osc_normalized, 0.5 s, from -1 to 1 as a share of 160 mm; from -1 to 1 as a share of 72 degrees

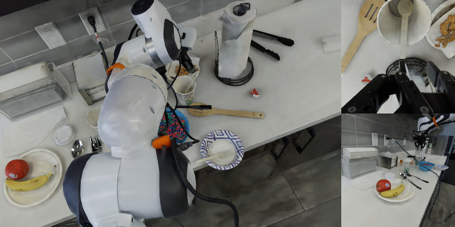R 707 -254 181, 6 -33 -94, 98 21 -1, 37. Camera 95 -143 954, 50 0 -87, -21 -97 -12

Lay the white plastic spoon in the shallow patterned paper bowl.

[-0.058, -0.062, -0.219, -0.003, -0.001, -0.101, 0.17]
